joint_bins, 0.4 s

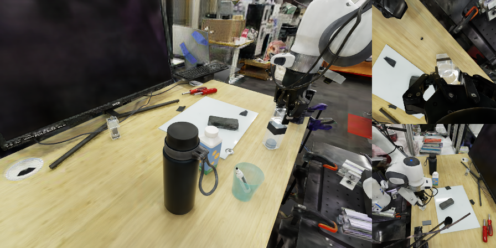R joints -2 -15 -17 -168 -8 154 -53, 323 -93 126, 0 0 -100, -65 76 0, 47. Camera 301 555 448, 44 -70 -55, -83 -56 5

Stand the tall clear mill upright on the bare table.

128 126 128 127 128 128 128 234
